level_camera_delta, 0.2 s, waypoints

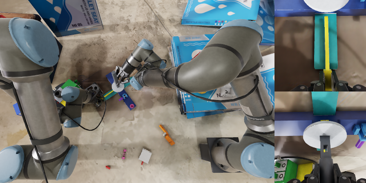R -121 824 349, -57 71 -42, 59 0 -81, 24. L -243 908 258, 23 95 19, 60 1 -80, 13. Camera 945, 1 94 33, 100 -1 0

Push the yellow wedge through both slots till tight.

R500503500500500500476 L500500500500500500487
